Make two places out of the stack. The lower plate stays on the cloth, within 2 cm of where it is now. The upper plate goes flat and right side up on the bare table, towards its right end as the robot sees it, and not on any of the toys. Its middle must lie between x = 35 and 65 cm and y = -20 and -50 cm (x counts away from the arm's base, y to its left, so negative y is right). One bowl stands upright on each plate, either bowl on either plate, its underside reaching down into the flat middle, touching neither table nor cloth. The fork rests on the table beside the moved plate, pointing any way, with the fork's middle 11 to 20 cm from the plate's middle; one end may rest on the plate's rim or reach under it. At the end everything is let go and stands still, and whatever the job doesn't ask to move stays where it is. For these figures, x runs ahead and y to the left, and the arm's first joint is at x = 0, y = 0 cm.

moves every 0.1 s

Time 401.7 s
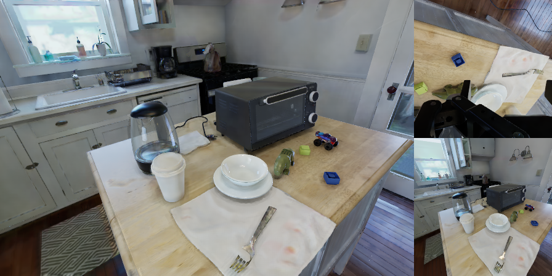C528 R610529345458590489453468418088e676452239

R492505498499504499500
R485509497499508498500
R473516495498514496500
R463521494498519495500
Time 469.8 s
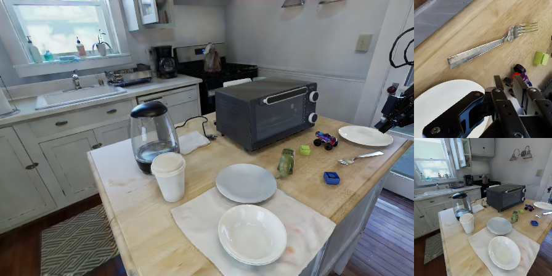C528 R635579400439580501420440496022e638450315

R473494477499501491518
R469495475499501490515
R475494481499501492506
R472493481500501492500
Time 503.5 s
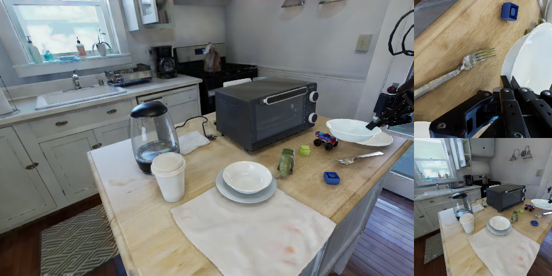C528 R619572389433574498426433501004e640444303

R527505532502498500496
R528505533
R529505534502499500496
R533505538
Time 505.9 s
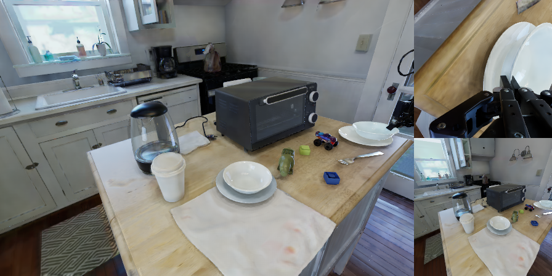C528 R664591421435576500424435507004e653474337

R492508518505498503496
R492505517505499503496
R492503516505499503496
R492502516505499503496
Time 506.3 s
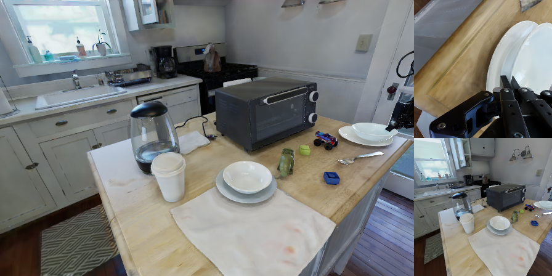C528 R664592422435576500424435507004e653476338

R492502516505499503496
R493502513504499502496
R496503508503499501496
R498502504
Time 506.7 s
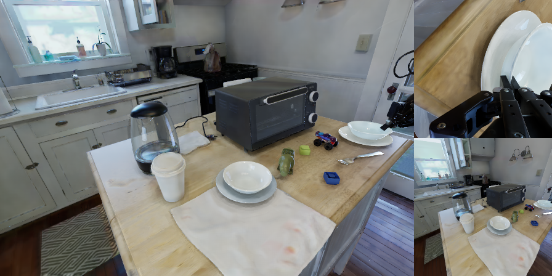C528 R662592425433574502426433504004e654477338

R500502502
R501502500
R501503500
R500504499
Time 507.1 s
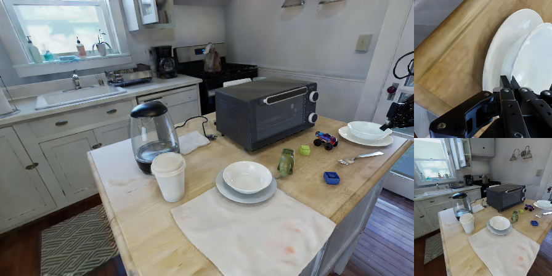C528 R662593425433574502426433503004e654478339

R500505500
R500505500
R500504500
R500503500
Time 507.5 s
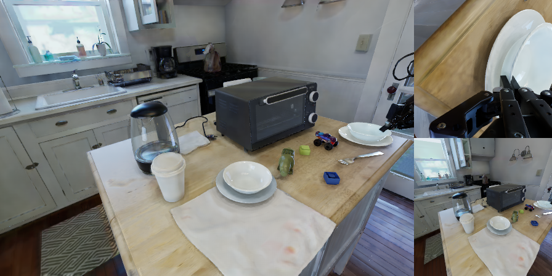C528 R662594425433574502426433503004e654479339

R499500500500501499515
R498499501500501499515
R499499501500501499514
hold
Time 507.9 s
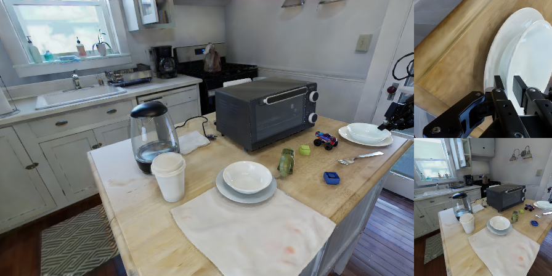C528 R662594426432574503426432503019e654479339

hold
R500500498
R500500498
R500500498
R500501498
R500501498
R499500497
R499500497
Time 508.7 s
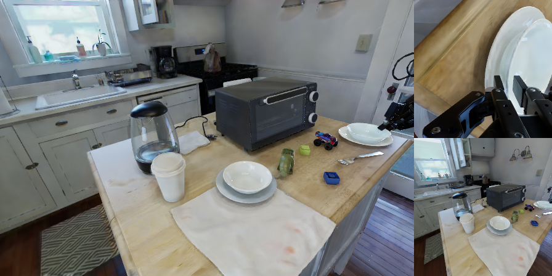C528 R662594426433574503426433503019e654479339

R498500497
R498499498
R498498498
R499498499
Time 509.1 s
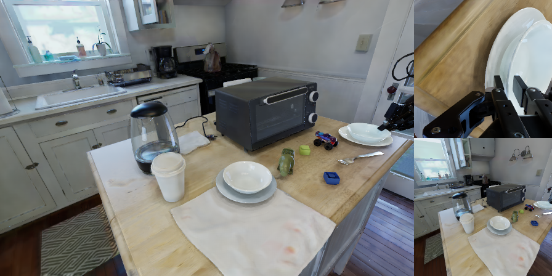C528 R662594426433574503426433504019e654478339

R499498499
hold
hold
R501501499
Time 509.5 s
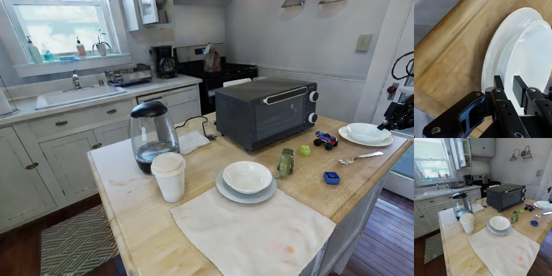C528 R661594426433574503426433504019e654478339

R502501499
R502501499
R502501499
R502501499
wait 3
R505496500
R508492500
R512482500
